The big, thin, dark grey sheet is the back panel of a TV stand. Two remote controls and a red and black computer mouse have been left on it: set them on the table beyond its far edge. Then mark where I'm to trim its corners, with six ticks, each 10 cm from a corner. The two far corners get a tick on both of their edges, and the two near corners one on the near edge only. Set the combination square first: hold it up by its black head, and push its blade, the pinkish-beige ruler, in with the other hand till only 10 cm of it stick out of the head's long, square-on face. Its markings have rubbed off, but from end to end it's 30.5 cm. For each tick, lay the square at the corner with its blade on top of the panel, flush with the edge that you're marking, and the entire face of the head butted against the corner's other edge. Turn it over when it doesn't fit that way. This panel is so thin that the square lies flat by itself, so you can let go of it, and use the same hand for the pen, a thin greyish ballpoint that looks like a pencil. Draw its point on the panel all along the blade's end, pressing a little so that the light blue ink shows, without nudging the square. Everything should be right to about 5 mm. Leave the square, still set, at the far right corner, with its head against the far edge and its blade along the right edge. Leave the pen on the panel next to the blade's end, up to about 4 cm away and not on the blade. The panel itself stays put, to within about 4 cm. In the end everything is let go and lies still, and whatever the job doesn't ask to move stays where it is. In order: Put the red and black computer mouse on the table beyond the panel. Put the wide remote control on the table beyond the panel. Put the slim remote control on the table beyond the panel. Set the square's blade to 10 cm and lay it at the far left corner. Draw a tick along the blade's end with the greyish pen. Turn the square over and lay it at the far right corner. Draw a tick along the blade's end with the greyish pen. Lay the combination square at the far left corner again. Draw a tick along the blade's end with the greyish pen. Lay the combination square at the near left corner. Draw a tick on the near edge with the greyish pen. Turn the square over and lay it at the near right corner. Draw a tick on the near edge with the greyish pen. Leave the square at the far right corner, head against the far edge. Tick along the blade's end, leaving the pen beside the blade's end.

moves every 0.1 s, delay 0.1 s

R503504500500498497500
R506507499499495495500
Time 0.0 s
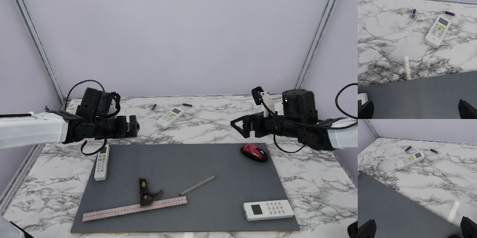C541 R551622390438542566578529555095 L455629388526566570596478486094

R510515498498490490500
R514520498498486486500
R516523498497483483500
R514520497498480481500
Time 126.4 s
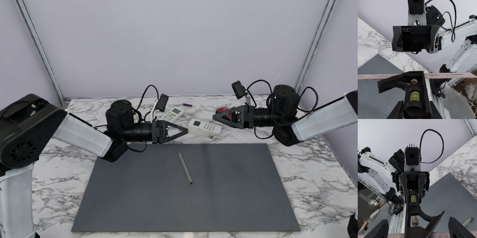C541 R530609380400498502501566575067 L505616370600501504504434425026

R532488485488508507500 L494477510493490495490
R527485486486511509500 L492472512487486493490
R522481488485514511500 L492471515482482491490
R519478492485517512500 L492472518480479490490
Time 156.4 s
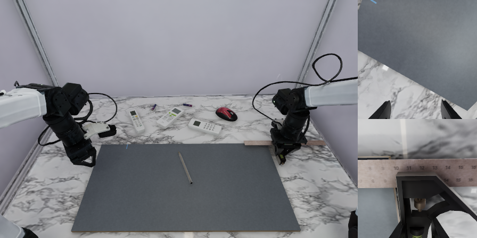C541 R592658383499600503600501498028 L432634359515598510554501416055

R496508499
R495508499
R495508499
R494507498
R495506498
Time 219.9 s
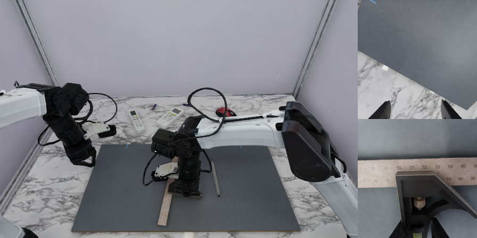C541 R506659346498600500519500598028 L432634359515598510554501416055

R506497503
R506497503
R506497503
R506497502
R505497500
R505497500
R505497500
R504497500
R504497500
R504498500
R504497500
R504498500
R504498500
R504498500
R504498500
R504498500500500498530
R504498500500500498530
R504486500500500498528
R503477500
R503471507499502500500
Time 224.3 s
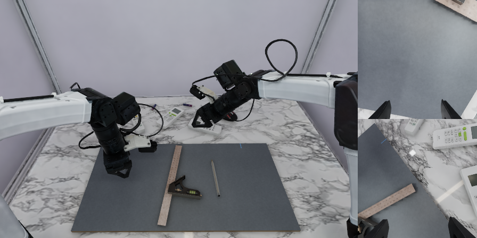C541 R517629398435573522557527577067 L461638352511599503526500403055

R512499529505505518500 L543503499501509503500
R510499526504504515500 L535504497500507503500
R513498526506504515500 L532504495500507504500
R515495525507503516500 L532504495500507504500
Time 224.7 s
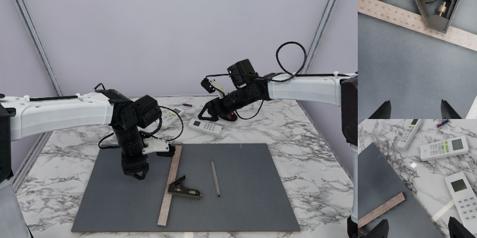C541 R522627405429565529559531575067 L472639352510599503516501401055

R520495525508504517500 L540503494500509505500
R517496522506503515500 L532504493500508504500
R520494522508503515500 L530505492499508505500
R521493519509502516500 L529505492499508505500
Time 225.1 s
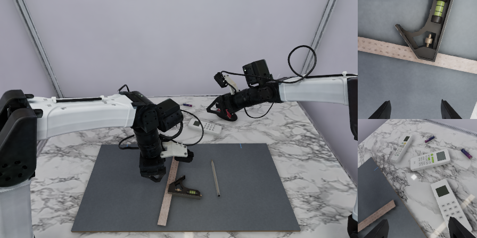C541 R530625411424554536559534573067 L485640350509600502505502400055

R527493518510502517500 L538504493500510505500
R522494516509502514500 L530505493500509505500
R525492515511501513500 L527508491499509506500
R526490511512500513500 L524509492499509506500
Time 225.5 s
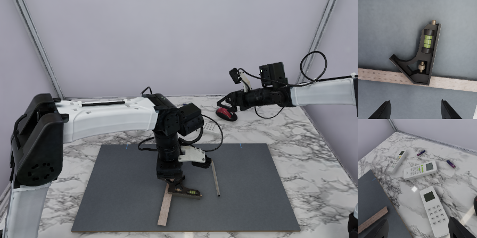C541 R539622417421543544559536572067 L496641348507600502496502400055

R533490508513500514500 L529512494499511506500
R529493508511501512500 L522511494499509505500
R529492504513500511500 L513512493499508505500
R529491500514499511500 L504511495500505505500
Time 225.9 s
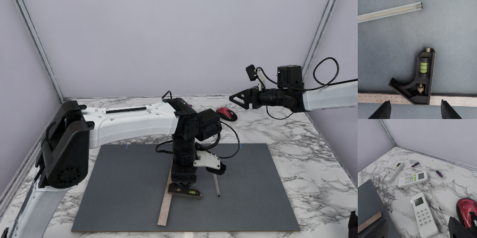C541 R552618420419529551559535573067 L506645347504600500487501401055

R535491496515499511500 L503511497500504504500
R531492498513500509500 L503510499501503503500
R531491494514500508500 L502508498500503502500
R526491490514498506500 L502504499501503502500
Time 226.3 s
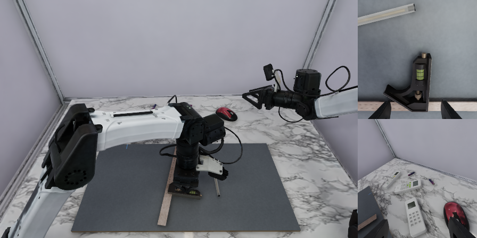C541 R562616420419518556558532575067 L507647346502600500485500401055

R526493486513498506500 L501503500
R525494489512499505500 L500503500
R519497490510498504500 L501503500
R514500490508498503500 L501502500
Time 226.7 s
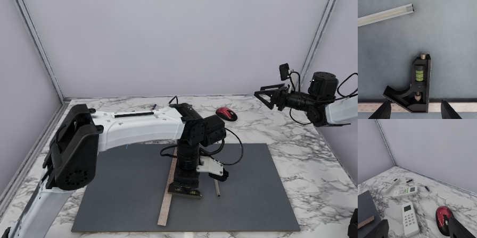C541 R571611417419506558558525578067 L507648346502600500484500401055

R511502491506498503500
R510505492505498502500
R509506493504499502500
R508507493503499502500
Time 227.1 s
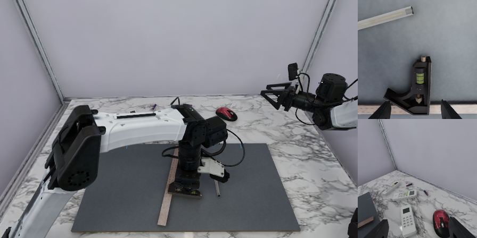C541 R575608416418501558557521580067 L507648346501600501483501401055

R508509493
R508509494502499502500
R506509495
R503511496
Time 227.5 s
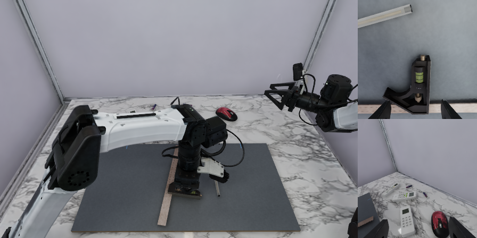C541 R577607415418499558556520580067 L507648346501600500483501401055

R501513497
R501514497
R501515498
R501515498
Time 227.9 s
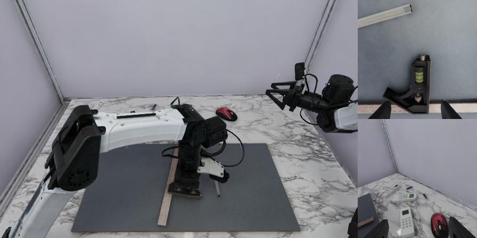C541 R577607414418497557556519581067 L507648346501600500483501401055

R501514499
R501513501
R501512502
R500512502
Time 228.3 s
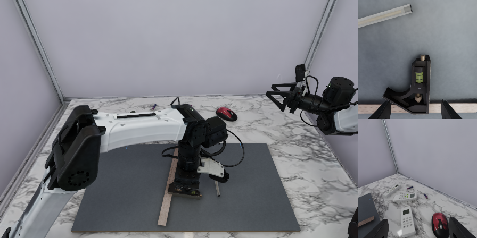C541 R578608414418497557555519581067 L507648346501600500483501401055

R500507501
R500502501
hold
hold
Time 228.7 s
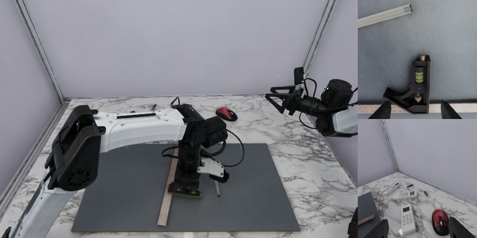C541 R578610414418498557555520581067 L507648346501600500483501401055

L499504499
L499507498500499500500
L499512497
L497517495
L498517495500498500500
L500516496
L502513498
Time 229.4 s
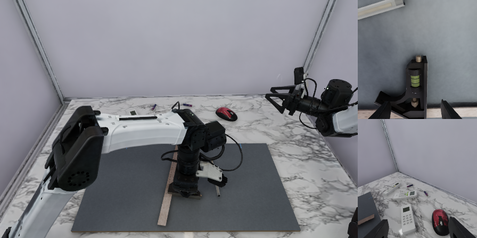C541 R578610414418498557555520581067 L506652345499600499483499402055

L502512500
L501511500
L501511499
L500512499
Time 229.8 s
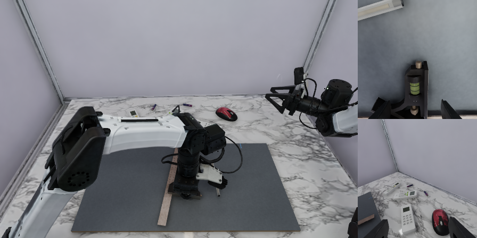C541 R578610414418498557555521581067 L506654345500600500483500401055

L500510499
L499510498
L499508498
L498508498
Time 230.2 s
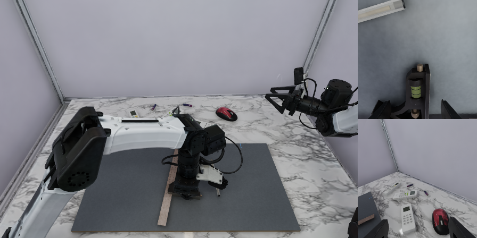C541 R578610414418498557555521581067 L507655345501600501483501401055

L498508498
L498508498
L498506498
L500504499
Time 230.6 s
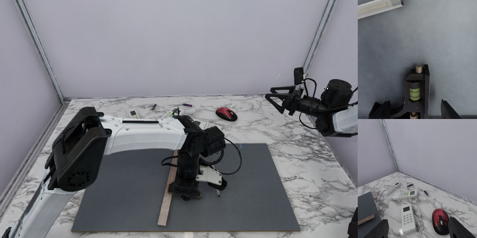C541 R578610414418498557555521581067 L506656345500600500484500401055

hold
hold
hold
hold
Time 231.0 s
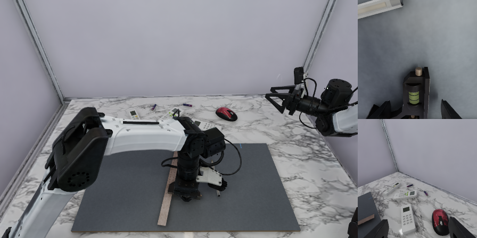C541 R578610414418498557555521581067 L506657345501600500485501401055

hold
L499500500499501500460
L499500500499501500460
L499500500499501500460
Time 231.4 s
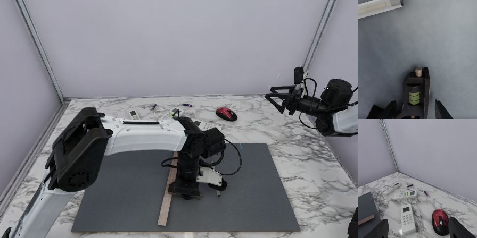C541 R578610414418498557555521581067 L506657345501600501485501401029

L499500498499501500472
L499500499499501500472
L499500499499500500472
L497490501
L495481503
L485469513499499500490
L475457523
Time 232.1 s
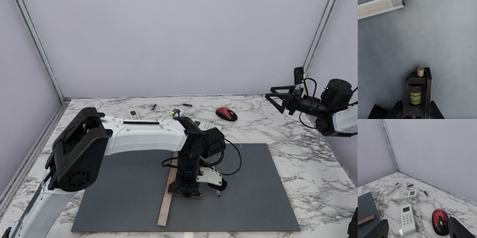C541 R578610414418498557555521581067 L506657345501600501484501401029

L465457533500497500490
L458459541503497500490
L459460544505497498490
L462460542507499497490
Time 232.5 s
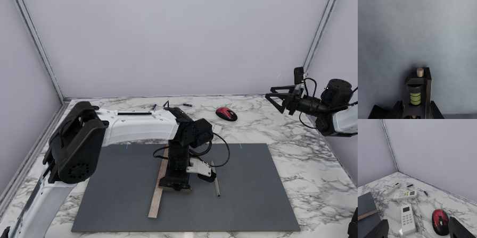C541 R578610414418498557555521581067 L497656351498600494488493401029

L464460539507500496490
L464460540508500496490
L464460541509500496490
L463461543509499496490
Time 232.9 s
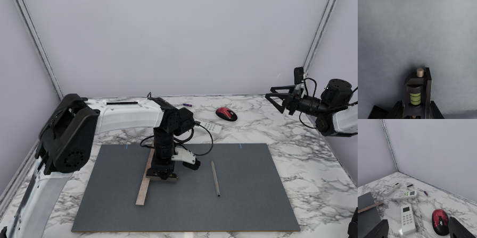C541 R578610414418498557555521581067 L487656361498600492491492401029

L463461543509499496490
L464461543510500497490
L464461543510500497490
L464461543510500497490
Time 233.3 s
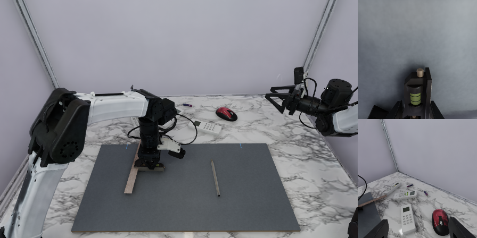C541 R578610414418498557555521581067 L474655372499600491494491401029

L464461545510500498490
L464461547510499498490
L464462548510499499490
L463468547509500500490
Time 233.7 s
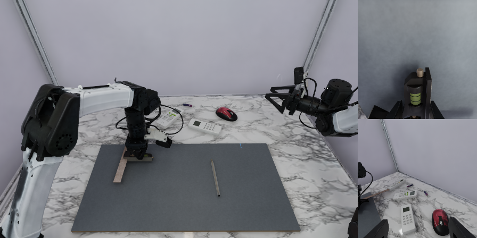C541 R578610414418498557555521581067 L464652382502600493497494400029

L462474544508500501490
L460476541506500502490
L460478540506500502490
L463477539507500502490
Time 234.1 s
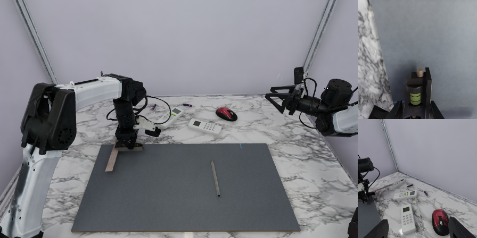C541 R578610414418498557555521581067 L455653392503600494499494400029

L467478535508500502490
L473477529508501502490
L479479523507501502490
L484480520507501502490
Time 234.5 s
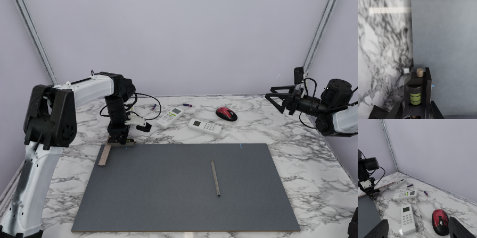C541 R578610414418498557555521581067 L446656400503600493500493400029

L487481518508501501490
L487484519508500501490
L486486520508500501490
L485488520508499502490
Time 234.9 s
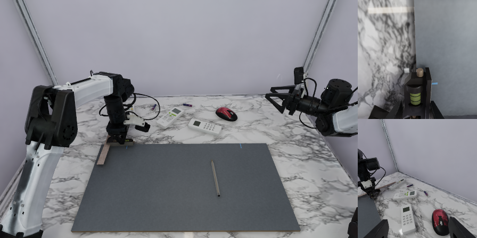C541 R578610414418498557555521581067 L445656400503600493499493400029

L485491519508499502490
L485494519508499502490
L485495519508499502490
L485495519508499502490
L485495519508499502490
L485495519508499502490
L485495519508499502490
L485495519507499502490
L486494518507499502490
L490494513506500503490
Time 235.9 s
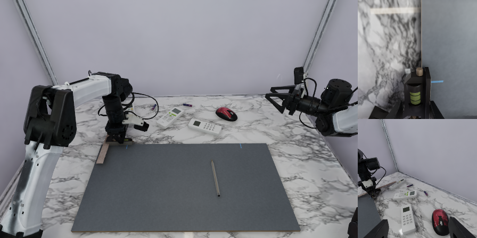C541 R578610414418498557555521581067 L442657403503600497501497400029

L499492505503501502490
L511489495
L516488491498502498490
L516489491498502497490
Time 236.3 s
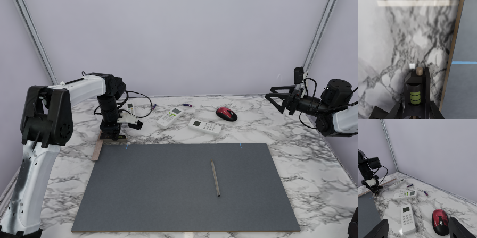C541 R578610414418498557555521581067 L438658407499600501501501400028

L512489493
L507489497
L501489501
L499490503
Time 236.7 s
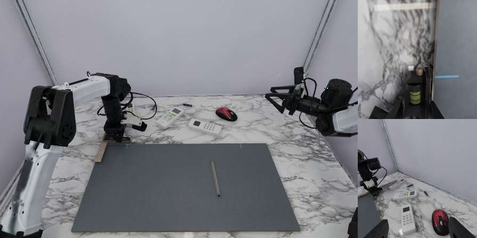C541 R578610414418498557555521581067 L442657404501600498499498400028

L498493503
L498495502
L498495501
L498495501
L498496501
L498496501
L498496501
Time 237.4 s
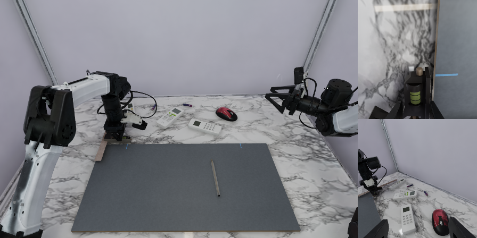C541 R578610414418498557555521581067 L442656405501600498499498400028

L498497501
L498499501
hold
L499503499
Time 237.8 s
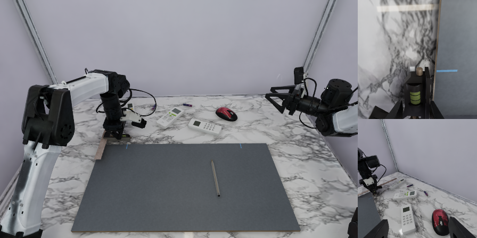C541 R578610414418498557555521581067 L442655405502600500499500400028

L500503499
L501503499
L501503499
L501503499
L501503499
L500503499
L501504499
L501505498
L501507497
L502509496500501501490
L503508498
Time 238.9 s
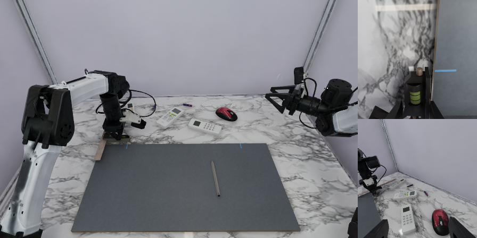C541 R578610414418498557555521581067 L441656404501600498500498400028

L504505501
L504499504503502500490
L503497504503502500490
L502497503
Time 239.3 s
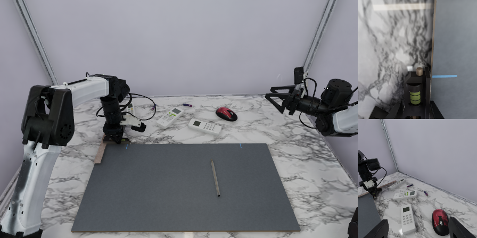C541 R578610414418498557555521581067 L441658403501600498500498400028

L502497502
L503496502
L502496502
L501496502
